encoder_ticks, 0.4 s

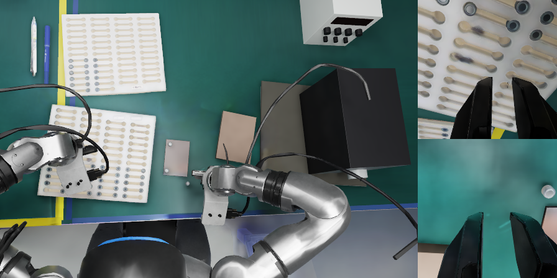R joints -87 -75 104 -33 -24 -13 53, 175 -150 48, 0 -1 -100, 11 99 -1, 18. L joints -103 73 -110 -15 14 -18 -55, 254 154 67, 11 4 -99, -26 97 1, 13. Camera 143 -6 846, 17 -18 -97, -4 -98 17
1056,1192,3237,1675,1773,1899,2653,18,875,2875,797,1882,2212,1838,1426,13

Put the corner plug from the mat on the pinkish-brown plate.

1086,1363,3199,1675,1811,2061,2718,20,861,2970,774,2057,2258,1544,1511,14
